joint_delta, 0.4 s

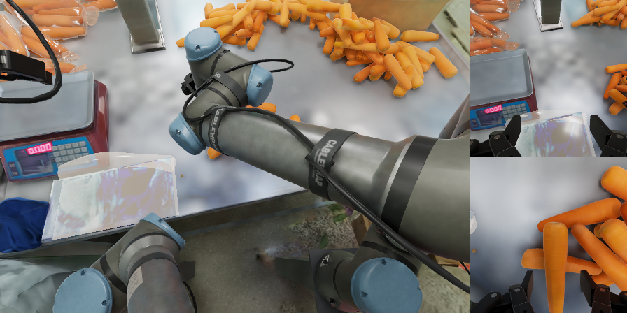R joints -40 -108 -103 -65 92 10, 445 38 111, -5 -5 -100, 64 -77 0, 64. L joints -46 -54 -110 -85 73 41, 373 364 431, 47 1 -88, 0 -100 -1, 87. Camera 76 1 752, 39 -1 -92, -3 -100 0

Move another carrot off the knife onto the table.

R499482476542500499500
